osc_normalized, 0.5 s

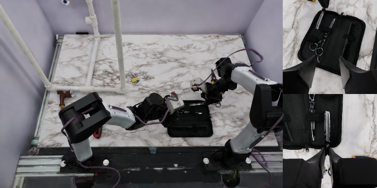R 274 -254 57, -2 43 -90, 100 -4 -4, 11. L 203 -88 79, 30 -86 -41, -94 -33 -1, 52. Camera -193 82 942, 50 -2 -86, -2 -100 1

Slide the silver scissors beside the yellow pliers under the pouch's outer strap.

[0.000, 0.000, -0.002, -0.005, -0.005, 0.002, 0.90, -0.001, -0.003, 0.004, 0.000, 0.000, 0.000, -0.20]
